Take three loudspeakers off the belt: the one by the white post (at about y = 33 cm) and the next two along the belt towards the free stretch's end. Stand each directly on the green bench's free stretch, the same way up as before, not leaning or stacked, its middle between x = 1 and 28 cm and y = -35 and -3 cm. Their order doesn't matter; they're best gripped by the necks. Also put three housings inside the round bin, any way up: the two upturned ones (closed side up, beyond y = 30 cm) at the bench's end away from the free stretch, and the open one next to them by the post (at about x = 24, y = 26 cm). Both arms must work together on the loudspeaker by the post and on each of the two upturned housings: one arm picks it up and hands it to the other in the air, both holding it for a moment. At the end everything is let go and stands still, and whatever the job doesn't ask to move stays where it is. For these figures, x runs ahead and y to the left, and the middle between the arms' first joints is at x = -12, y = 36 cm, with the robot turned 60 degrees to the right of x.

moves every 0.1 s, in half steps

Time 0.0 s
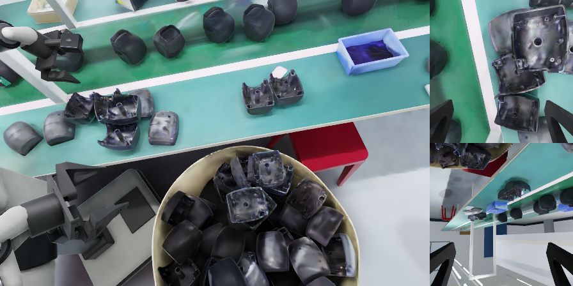C567 R440611275561562549438499579089e401635193 L389628368525595519495521402089e304565357

R513522506507494511500 L510488526516500500500
R525542510515486522500 L522472553533502501500
R532550508519484528500 L527466565539502503500
R531544509518486525500e493520499 L531464563537502502500e533476481
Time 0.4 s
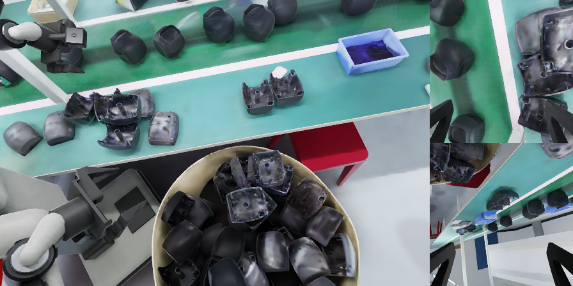C567 R446620278546565560433481572090e400639193 L392625378523590537494539408090e308565357

R531542512517486527500e502510501 L531470563536504503500e536474477
R531550512515484530500 L533470562535504505500
R533548516513484528500 L534478563531504507500
R532532518516486525500 L527490565527504511500
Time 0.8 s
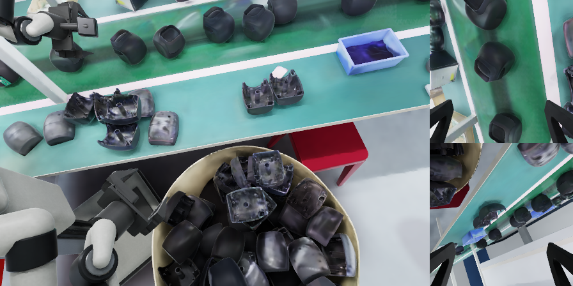C567 R452631281525565571433459562090e402641195 L398620392520580557489560421090e315562355

R532530521514486527500 L526506564519502515500e549494490
R533528523512484527500 L528512561516502515500e555490485
R534526527509486527500e544468512 L528520555509504517500
R536524532505490529500e547456512 L529528547502504520500
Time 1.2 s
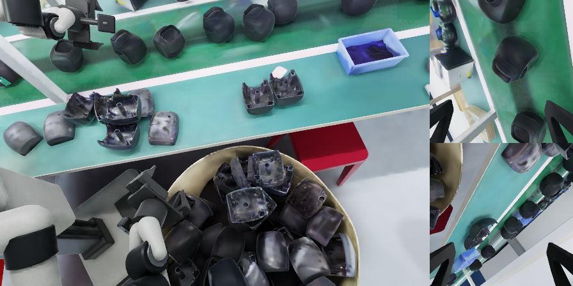C567 R459638286503562578440439551090e410639198 L402624405510576564480564426090e326563354

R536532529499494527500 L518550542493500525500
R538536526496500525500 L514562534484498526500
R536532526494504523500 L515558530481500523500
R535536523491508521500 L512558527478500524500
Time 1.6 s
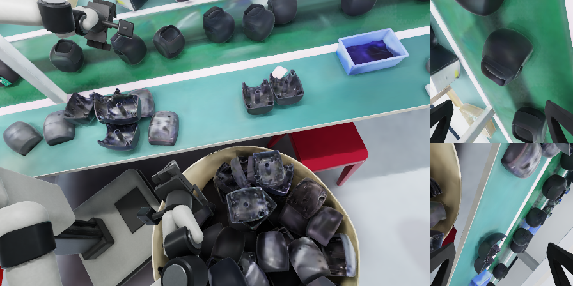C567 R467648291491564577454429554090e418632201 L403636412494584554471550419090e338566354

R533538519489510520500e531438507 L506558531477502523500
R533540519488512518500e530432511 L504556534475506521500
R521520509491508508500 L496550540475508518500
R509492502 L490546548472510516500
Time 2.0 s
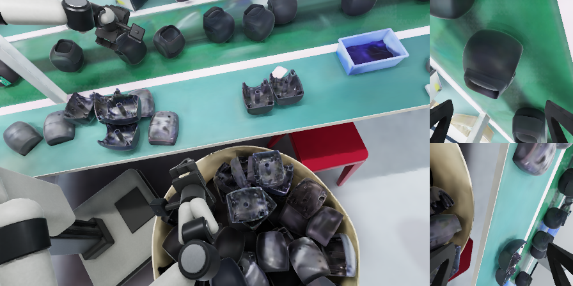C567 R472656294489567573466428561090e422623203 L403648419484591537461529413090e346572354

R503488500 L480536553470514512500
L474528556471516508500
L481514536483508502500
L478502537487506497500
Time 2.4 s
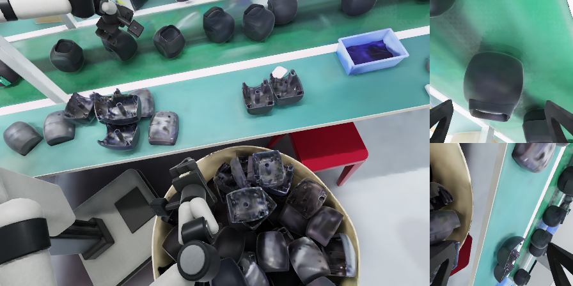C567 R472655294490567573466429561090e422623203 L399654428483596523452512413090e347578358

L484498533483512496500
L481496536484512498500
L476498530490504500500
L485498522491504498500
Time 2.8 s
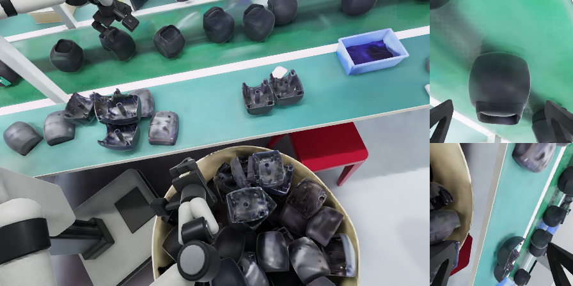C567 R472655294490567573465429561090e422623203 L396654434486598514447504415090e346581360

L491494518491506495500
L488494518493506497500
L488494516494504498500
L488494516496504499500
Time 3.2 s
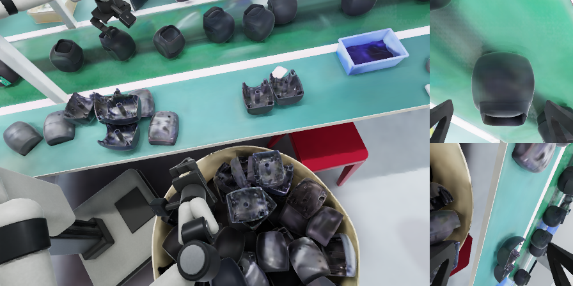C567 R472655294490567573466429561090e422623203 L395653436489599509443501418090e347582361

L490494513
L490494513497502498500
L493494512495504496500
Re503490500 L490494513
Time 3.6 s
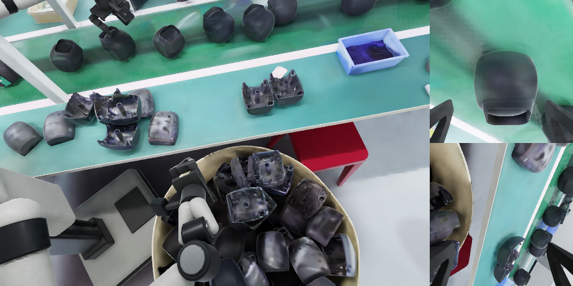C567 R472654294490567573466428561090e422622203 L394653438491599507441500419090e347583361

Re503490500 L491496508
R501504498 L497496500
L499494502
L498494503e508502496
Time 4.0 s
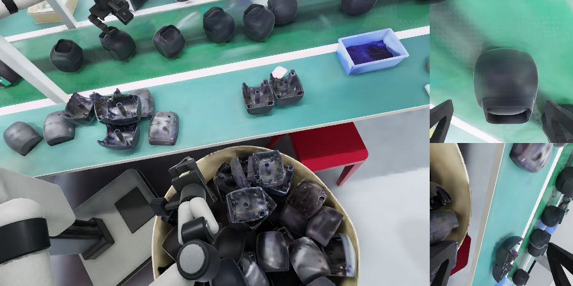C567 R472654294489567574465428560090e422621203 L393653438491599507442500419090e347584362

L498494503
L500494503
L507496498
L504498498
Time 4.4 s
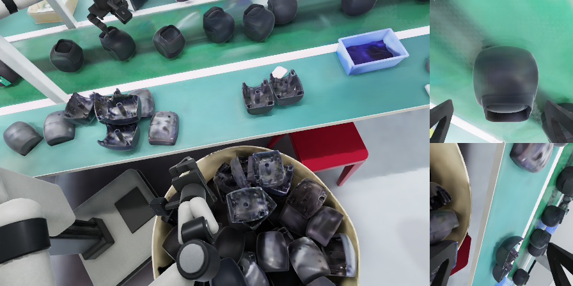C567 R472654294490567574466428560090e422621202 L393653439491599507442500419090e347584361

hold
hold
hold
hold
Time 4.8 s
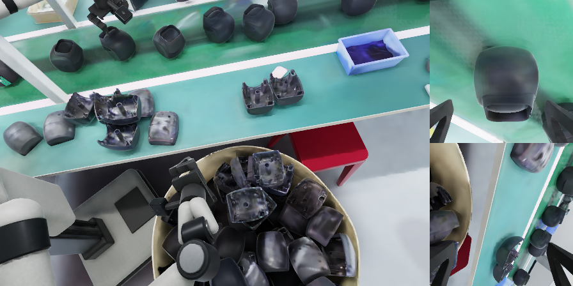C567 R472654294490567573466428561090e422621203 L393653439491599507442500419090e348584361

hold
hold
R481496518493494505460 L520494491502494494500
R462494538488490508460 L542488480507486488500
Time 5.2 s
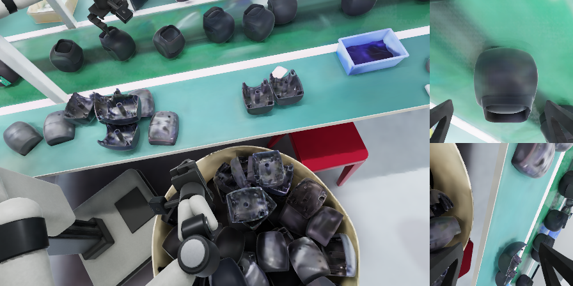C567 R468657296485569570467429563064e423619204 L395652438493599507445502417090e347583361

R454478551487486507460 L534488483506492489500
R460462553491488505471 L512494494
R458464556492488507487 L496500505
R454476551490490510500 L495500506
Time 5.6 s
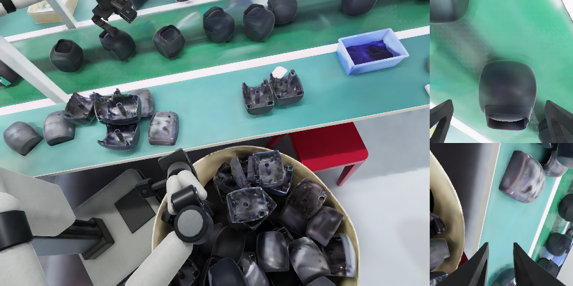C567 R458655305474575561467434567024e427614209 L399651435496600508446505416090e347581360

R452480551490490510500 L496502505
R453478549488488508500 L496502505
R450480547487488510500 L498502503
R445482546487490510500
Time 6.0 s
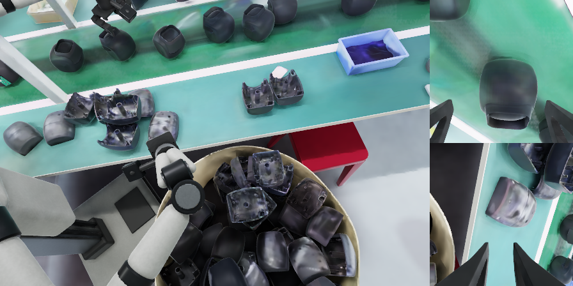C567 R447654313463579550467439572024e430613216 L399651436496600509446505416090e347581360

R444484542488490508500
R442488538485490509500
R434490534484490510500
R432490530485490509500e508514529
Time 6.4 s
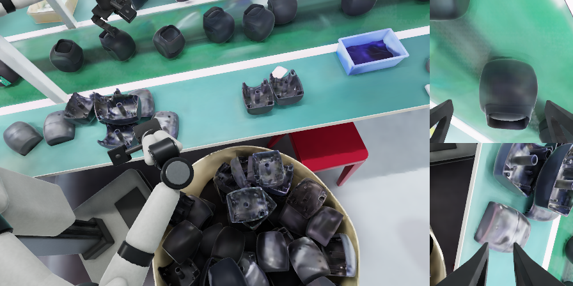C567 R436653320455581538468446578024e432613221 L399651436496600509446505416090e347581360

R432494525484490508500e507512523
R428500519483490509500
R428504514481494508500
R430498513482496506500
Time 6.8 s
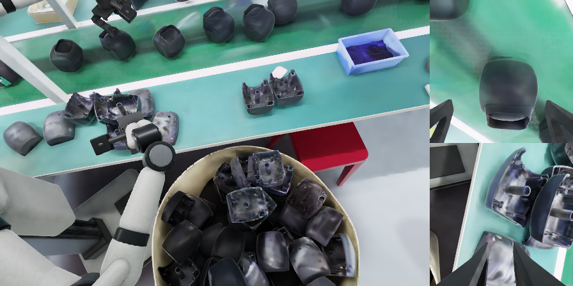C567 R422655323449582525468455583024e433615225 L399651436496600509446505416090e347581360

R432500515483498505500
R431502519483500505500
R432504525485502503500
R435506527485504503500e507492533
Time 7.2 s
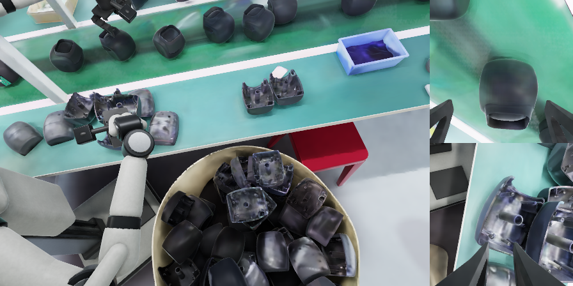C567 R408657326446583515473465590024e434615229 L399651436496600509446505416090e347581360

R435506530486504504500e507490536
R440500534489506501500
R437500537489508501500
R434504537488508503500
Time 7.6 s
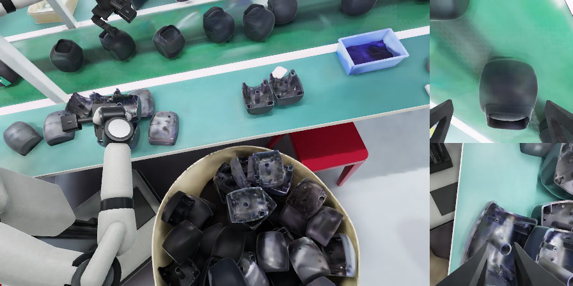C567 R396660332445583510480475595024e435615237 L399651436496600509446505416090e347581360

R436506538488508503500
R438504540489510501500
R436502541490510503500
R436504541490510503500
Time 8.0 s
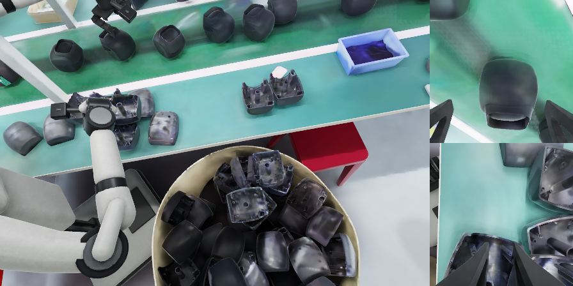C567 R384662340443582507490484598024e435618247 L399651436496600509446505416090e347581360

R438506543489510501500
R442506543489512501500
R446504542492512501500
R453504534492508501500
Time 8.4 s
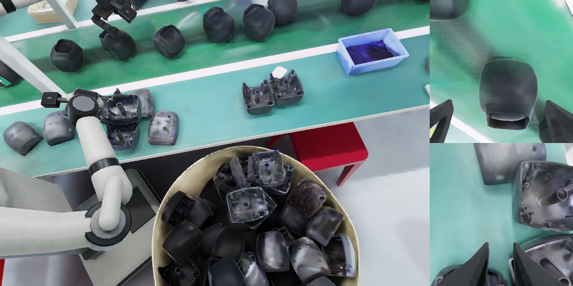C567 R374664347443582506500493600024e433621258 L399651436496600509446505416090e347581360

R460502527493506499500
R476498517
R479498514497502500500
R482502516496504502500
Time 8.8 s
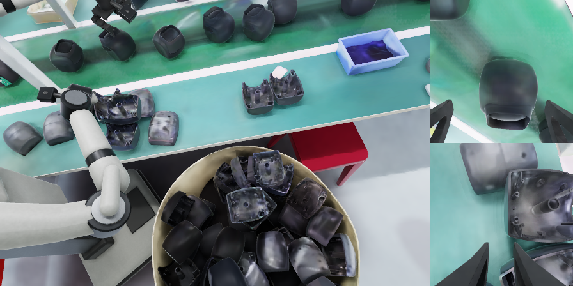C567 R370665351444582506504496600024e432622264 L399651436496600509446505416090e347581360

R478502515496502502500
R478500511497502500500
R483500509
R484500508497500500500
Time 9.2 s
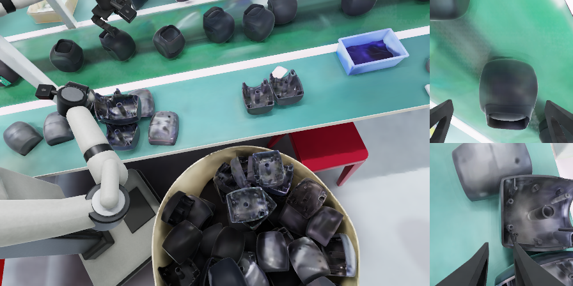C567 R367665353444582506506498600024e431623267 L399651436496600509446505416090e347581360

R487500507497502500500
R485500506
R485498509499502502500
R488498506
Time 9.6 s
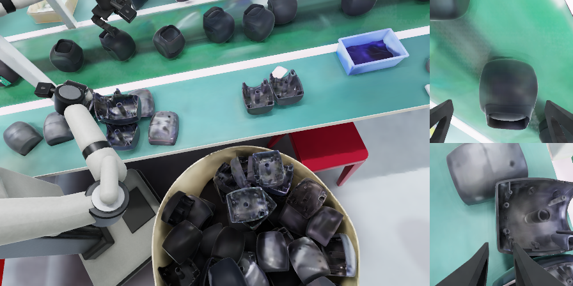C567 R365666355444582506509498600024e430623269 L399651436496600509446505416090e347581360

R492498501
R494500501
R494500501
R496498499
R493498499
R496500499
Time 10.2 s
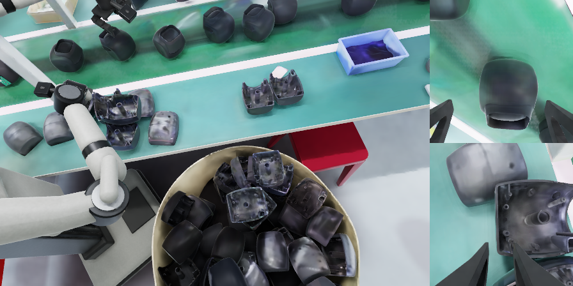C567 R365666355443582506509499600024e430623270 L399651436496600509446505416090e347581360

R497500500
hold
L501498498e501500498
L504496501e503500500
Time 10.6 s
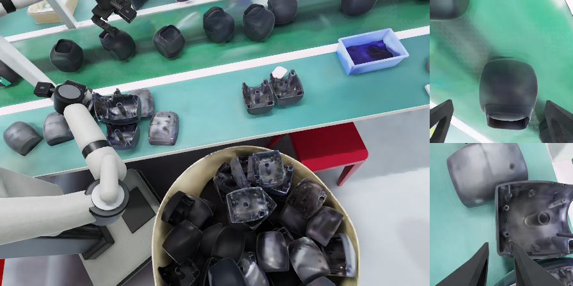C567 R365666355443582506509499600024e430623270 L399651436496600509446505416090e347581360

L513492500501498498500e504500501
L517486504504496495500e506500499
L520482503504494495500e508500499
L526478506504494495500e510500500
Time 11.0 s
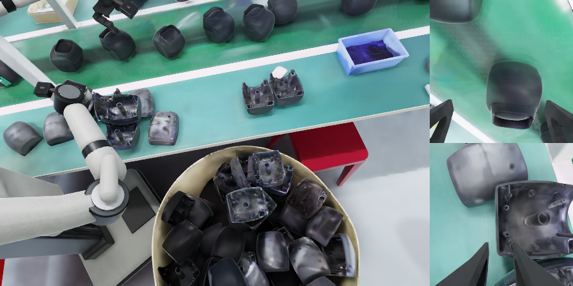C567 R365666355443582506509499600024e430623270 L402648437499599512449510414090e348581360

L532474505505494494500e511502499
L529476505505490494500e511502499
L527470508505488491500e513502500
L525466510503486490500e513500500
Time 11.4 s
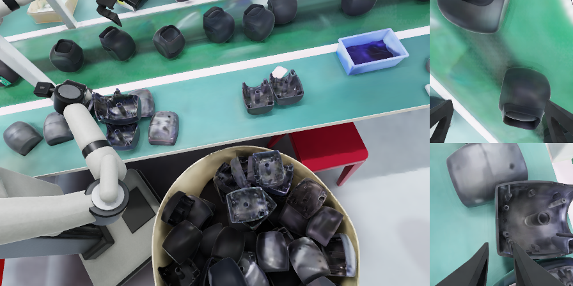C567 R365666355443582506509499600024e430623270 L409641439505599516456517412090e350581360

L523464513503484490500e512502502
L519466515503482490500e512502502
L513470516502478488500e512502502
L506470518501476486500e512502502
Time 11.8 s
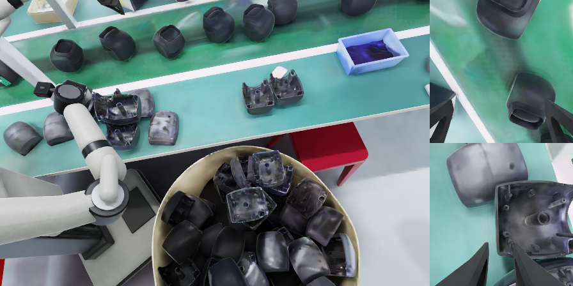C567 R365666355443582506509499600024e430623270 L412632444512597521471523407090e352582361

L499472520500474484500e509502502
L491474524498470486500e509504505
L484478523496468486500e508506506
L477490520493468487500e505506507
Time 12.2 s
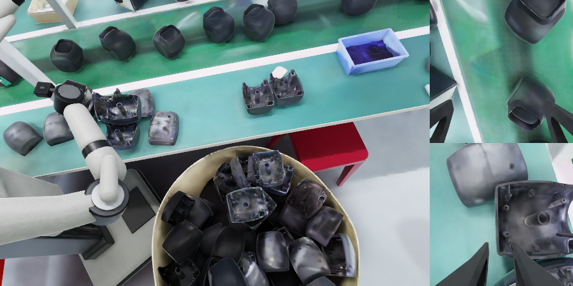C567 R365666355443582506509499600024e430623270 L410625449519595524495525403090e353582362

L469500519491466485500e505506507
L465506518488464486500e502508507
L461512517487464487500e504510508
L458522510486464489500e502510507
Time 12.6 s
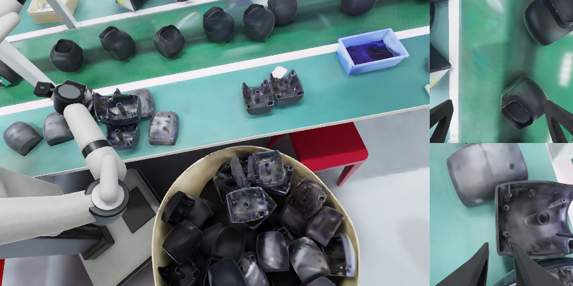C567 R365666355443582506509499600024e430623270 L401624455523594524524518405090e353584364

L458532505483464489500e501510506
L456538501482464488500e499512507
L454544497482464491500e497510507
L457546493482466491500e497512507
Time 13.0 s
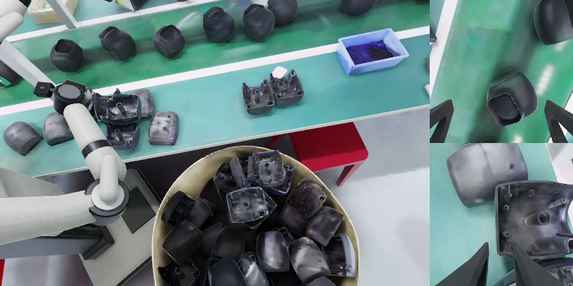C567 R365666355443582506509499600024e430623270 L392631455526595519550503413090e353586365

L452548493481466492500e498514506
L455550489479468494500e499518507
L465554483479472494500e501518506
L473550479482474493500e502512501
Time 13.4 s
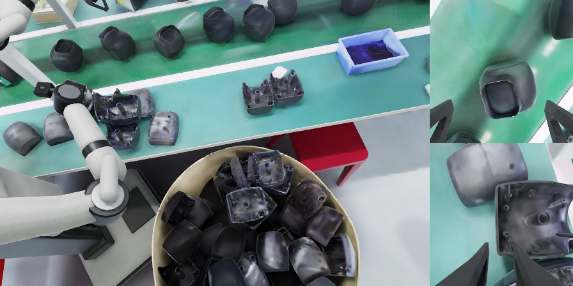C567 R365666355443582506509499600024e430623270 L382641454527596512568490428090e351589367

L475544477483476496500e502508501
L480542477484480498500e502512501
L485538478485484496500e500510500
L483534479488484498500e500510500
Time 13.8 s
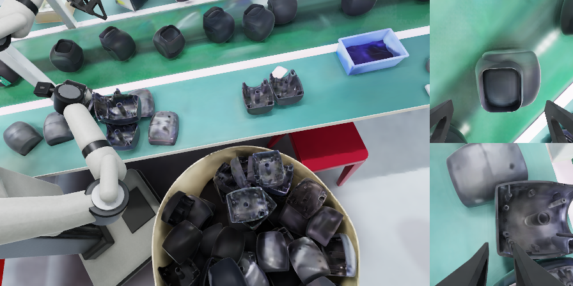C567 R365666355443582506509499600024e430623270 L376649450528596507578481440090e351591368

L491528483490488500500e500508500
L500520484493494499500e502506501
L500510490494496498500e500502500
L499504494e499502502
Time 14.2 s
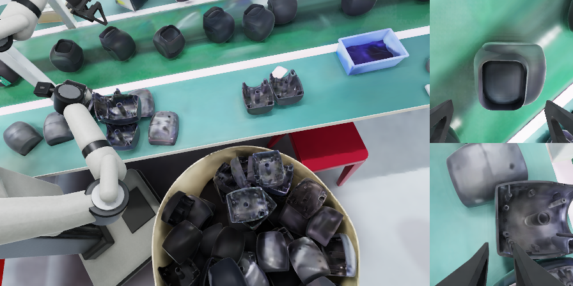C567 R365666355443582506509499600024e430623270 L375653448527596504581479445090e351593368

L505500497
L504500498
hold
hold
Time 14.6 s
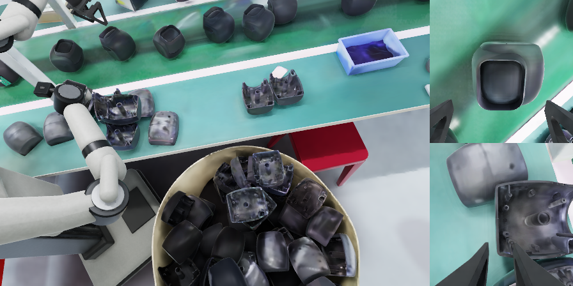C567 R365666355443582506509499600024e429623270 L375653448528596503581478446090e351593368

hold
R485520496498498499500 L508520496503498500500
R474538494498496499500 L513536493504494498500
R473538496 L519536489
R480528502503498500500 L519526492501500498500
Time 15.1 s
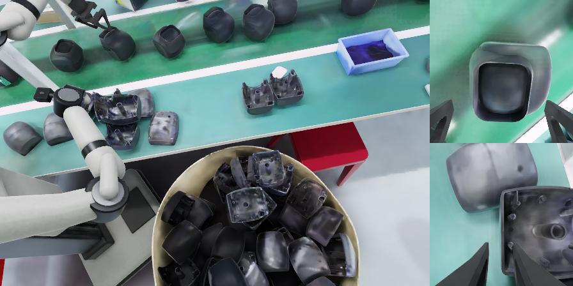C567 R360671354444583503506500600024e428625272 L376659447528596506583479449090e350591368

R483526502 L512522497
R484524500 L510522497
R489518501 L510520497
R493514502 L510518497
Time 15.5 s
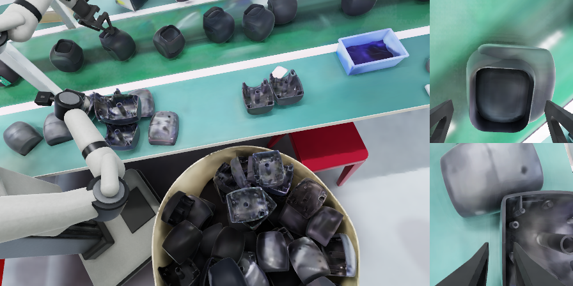C567 R358675353444583503505500600024e427627273 L377663446528596506583479449090e350592368

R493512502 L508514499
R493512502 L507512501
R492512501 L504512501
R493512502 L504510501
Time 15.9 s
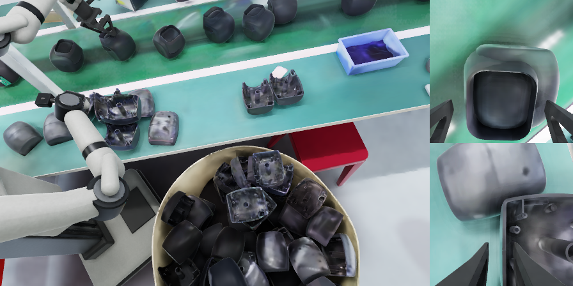C567 R356677354444583503505500600024e427628273 L377665446527596506583479449090e350594368

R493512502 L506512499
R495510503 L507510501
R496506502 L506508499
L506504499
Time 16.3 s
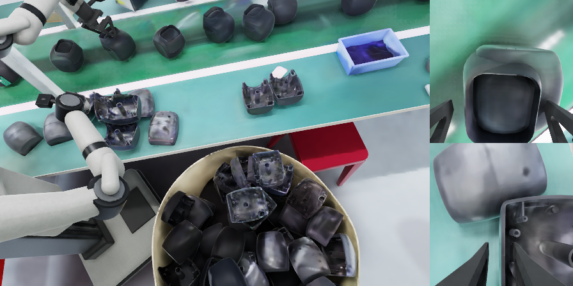C567 R356678354444583503505500600024e426628274 L377666446527596506583479449090e351595368

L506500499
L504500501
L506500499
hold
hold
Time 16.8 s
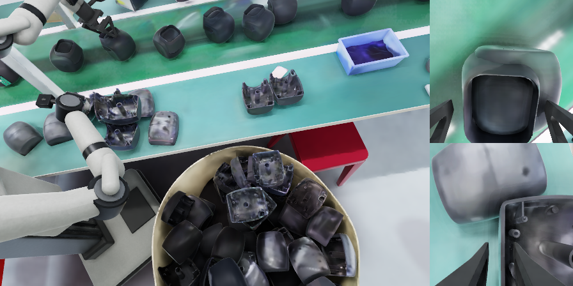C567 R356679354444583504506499600024e426629274 L378666446528596506583479449090e351595368

hold
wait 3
R500500500498500499477 L500500500501498498460
R500500500498500499477 L500500500501498498460
R501500498500500500491 L497502500500500500460
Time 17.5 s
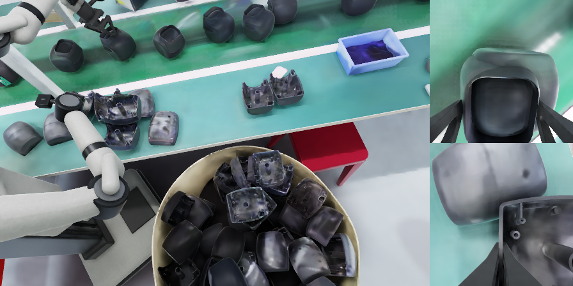C567 R355679354444583503505499600003e426629274 L379666446529595507583478449071e350594368

L496504499499500502460
L496504499499498502460
R504500501 L496504499499498502460
L493504499
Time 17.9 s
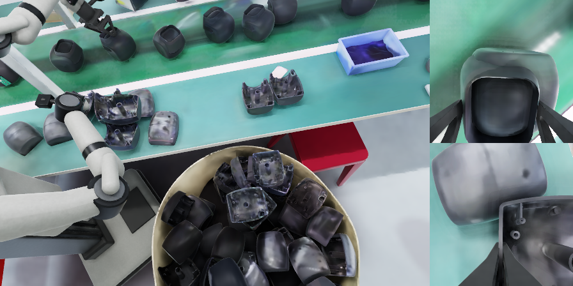C567 R355679354444583503505499600003e426629274 L379666446529595506583478449071e351594368

L496502499
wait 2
R500470500 L500472500
R500442500 L504442501
R513420490502498497498 L526420506507504501490
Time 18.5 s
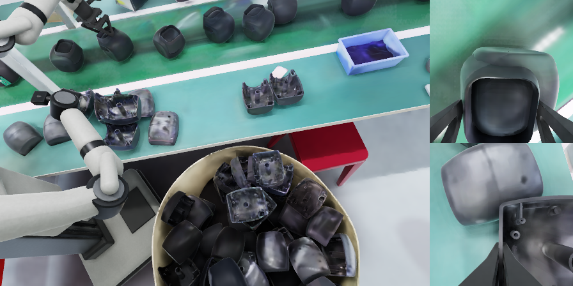C567 R356672353444583504506499600003e427626273 L378663445525597504584480450071e353595367

R529418480504496495498 L549404509514508501490
R542438467504496495498 L568422498516512505490
R549454467505498494498 L578444496518514507490
R547462461505496494498 L575462483513516506490
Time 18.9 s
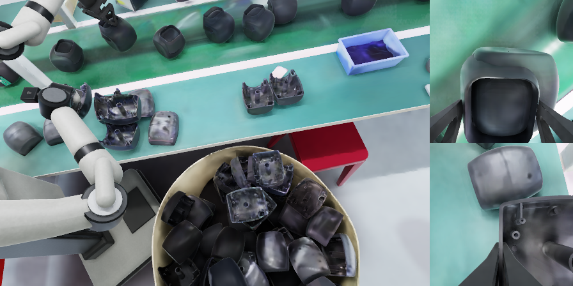C567 R363660347447584505503496600003e432618265 L388652445519597512581491442070e359594363

R547460463505496494498 L577460477512518502490
R547460463505496494498 L572454473510518500490
R550462463505498494498 L571448475510520500490
R550466460505500494498 L570448474508520499490
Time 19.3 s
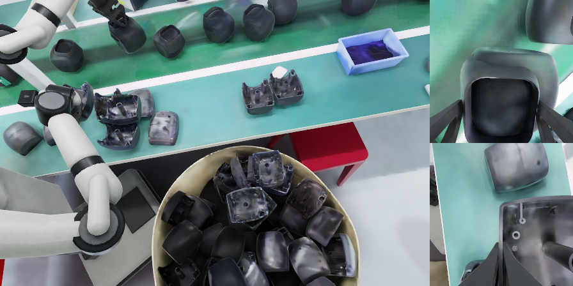C567 R373652340450586508501492600003e435612254 L401648439517598514574496433070e364593359

R552470460504502495498 L569452468507520495490
R552476460501504498498 L567450467507520495490
R555480460501508498498e495448427 L567444467507522495490
R555486457502512501498e490442423 L570450464505522494490
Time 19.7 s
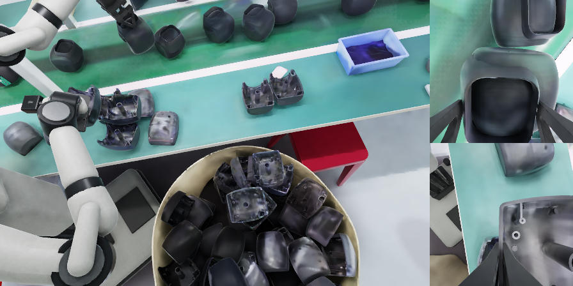C567 R383648332451586511504490599003e435605240 L412643431520597513566496425070e368590355

R561488462502516501498 L568458460504520495490
R558494459499518504498 L566466456501520496490
R558498462499522504498 L566472453499520494490
R555508460497524507498e470454435 L559482452499518494490
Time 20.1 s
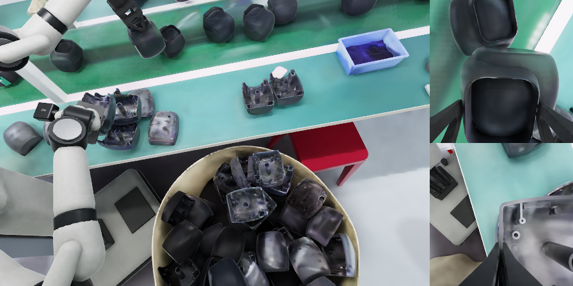C567 R395647324450585517517491598003e431597225 L424641422522597509556494418070e372590351

R556508462497526510498e465452441 L557488451498518496490
R563510463495530509498 L560490448497518495490
R563512466497532507498 L561496446495518493490
R559518465496532512498 L554502448495516493490
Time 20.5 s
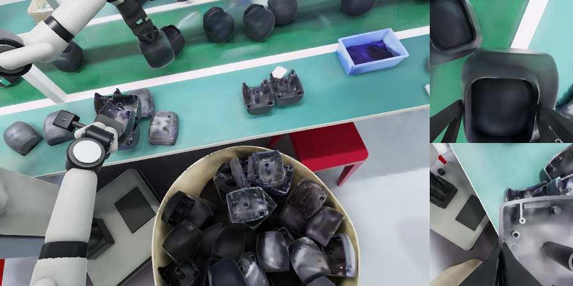C567 R406649316449582524537496593003e425590215 L433644412524597502548490413070e375590347

R559522465494534513498 L552506447495516493490
R559526465493534512498e473478473 L552510444494516495490
R553528466493532512498e476480478 L551512443492516494490
R552528467493530509498 L548516443492516494490
